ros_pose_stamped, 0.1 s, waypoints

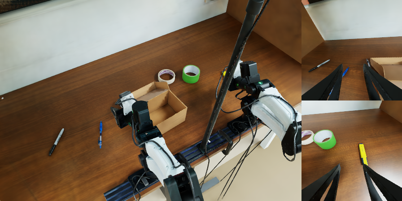R 203 -299 98, 78 -20 -60, -25 -97 0, 52. L 266 265 173, 95 18 -25, 16 -98 -10, 45. Camera -395 496 1045, 55 -32 -77, -50 -86 0
right_pose: {position: {x: 0.2035, y: -0.2987, z: 0.0984}, orientation: {x: 0.887, y: -0.111, z: 0.444, w: 0.054}}
right_gripper: {position: 0.0518}
left_pose: {position: {x: 0.2660, y: 0.2650, z: 0.1730}, orientation: {x: -0.791, y: -0.036, z: -0.605, w: 0.088}}
left_gripper: {position: 0.0446}

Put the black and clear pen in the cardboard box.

right_pose: {position: {x: 0.2141, y: -0.3123, z: 0.1003}, orientation: {x: 0.908, y: -0.091, z: 0.406, w: 0.037}}
right_gripper: {position: 0.0483}
left_pose: {position: {x: 0.3218, y: 0.2479, z: 0.1805}, orientation: {x: -0.848, y: -0.060, z: -0.523, w: 0.063}}
left_gripper: {position: 0.0355}
